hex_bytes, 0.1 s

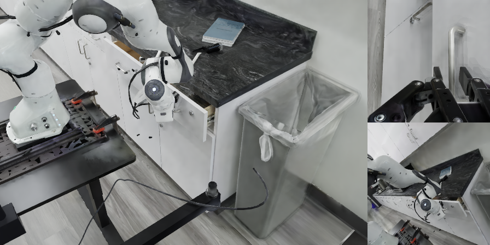R -59 890 1143, 12 75 66, 64 -56 52, 30. Camera 762, 0 65 76, 100 0 0

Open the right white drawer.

800800800800800800FED
